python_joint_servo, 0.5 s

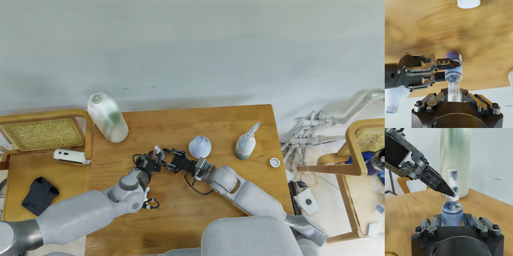R joints -42 66 -18 105 26 -24 -10, 468 169 36, 49 83 -27, 86 -50 1, 38. L joints 111 24 -61 -137 67 -5 39, 457 166 93, 70 -24 -67, 32 95 0, 21. Camera 51 58 1198, 41 -3 -91, -7 -100 0
right.servo_j([-0.732, 1.145, -0.320, 1.841, 0.455, -0.415, -0.168])
right.gripper.move(0.038)
left.servo_j([1.942, 0.418, -1.062, -2.384, 1.175, -0.090, 0.678])
left.gripper.move(0.021)

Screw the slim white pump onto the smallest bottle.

right.servo_j([-0.731, 1.147, -0.322, 1.841, 0.457, -0.415, -0.175])
right.gripper.move(0.000)
left.servo_j([1.798, 0.249, -0.939, -2.230, 1.524, -0.347, 0.134])
left.gripper.move(0.000)
